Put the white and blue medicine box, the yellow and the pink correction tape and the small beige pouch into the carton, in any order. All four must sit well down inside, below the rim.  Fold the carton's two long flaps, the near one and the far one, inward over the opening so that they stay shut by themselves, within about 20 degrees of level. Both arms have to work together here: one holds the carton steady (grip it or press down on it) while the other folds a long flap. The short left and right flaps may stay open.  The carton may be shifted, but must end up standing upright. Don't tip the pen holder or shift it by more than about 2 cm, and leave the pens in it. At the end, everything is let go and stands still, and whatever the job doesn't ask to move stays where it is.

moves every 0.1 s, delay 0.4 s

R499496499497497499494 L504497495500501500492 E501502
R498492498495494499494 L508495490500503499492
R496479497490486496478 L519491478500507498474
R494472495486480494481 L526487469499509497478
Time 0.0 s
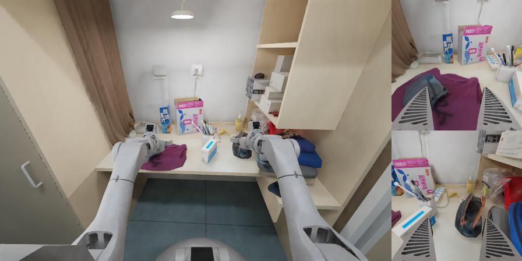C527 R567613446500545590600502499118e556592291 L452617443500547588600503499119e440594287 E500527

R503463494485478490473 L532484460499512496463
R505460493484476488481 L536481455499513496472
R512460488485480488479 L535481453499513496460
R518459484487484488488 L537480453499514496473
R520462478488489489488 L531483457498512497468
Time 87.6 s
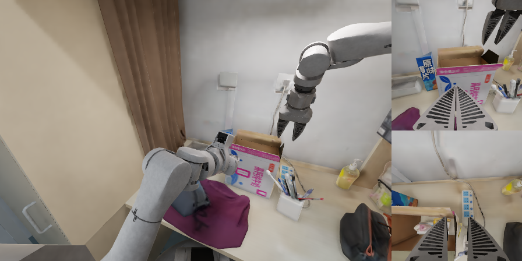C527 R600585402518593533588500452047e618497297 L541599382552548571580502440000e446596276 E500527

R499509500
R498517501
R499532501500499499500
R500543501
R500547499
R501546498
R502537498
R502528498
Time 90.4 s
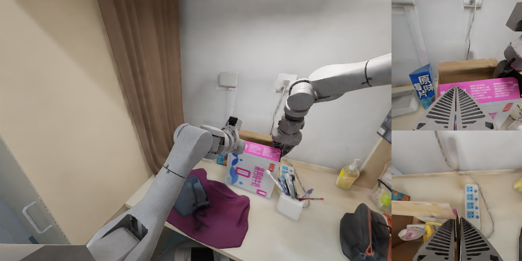C527 R599609404518592534588500453010e617505301 L553596406551548572581502441000e454585296 E500527

R503502498 L500506500e493499503
R502503498 L498503501
R502502497 L499502500
R502502498 L500502500
R502502498 L500502499
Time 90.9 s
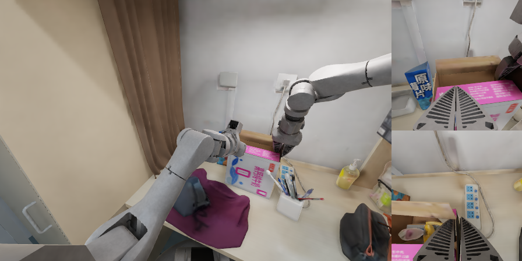C527 R599609404518592534588501453010e618505301 L556600408551548572581502441000e453585297 E500527

R502502498 L500502499
R502502498 L500502499
R502502497 L500502499
R502502497 L500502499
R503502498
R503502498
R502502498
R502502498
R502502498500500500520
R502502498500500500520
R503502498500500500516
R501499501
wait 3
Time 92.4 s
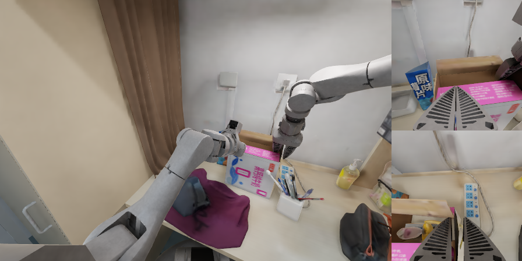C527 R599610403518593533588500452027e618505300 L555600408551547572581502441000e452584297 E500527

R500492501
R500484501501500499500
R500465499503500498500
R499449499504500498500
R497445508504498499500
R492449514503496499500
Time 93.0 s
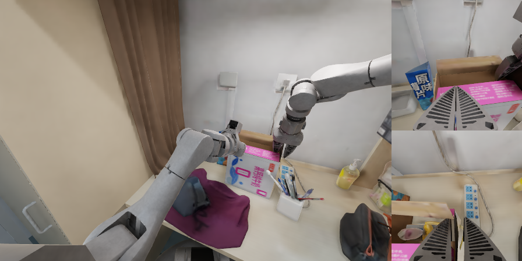C527 R600609403518592534588501452028e618505300 L555600408551547572581502441000e452584297 E500527

R484467532501492500483
R477484546498487501483
R477503542496487501487
R479512536496488500500
R486526520497493499495
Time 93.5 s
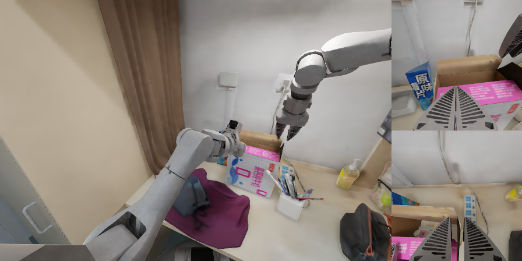C527 R598585408519589541590501456023e617497298 L555600408551547572581502441000e452584297 E500527

R491537505497497500500
R491524491e507514499
R489507482e515503490
R488504474
R486503473
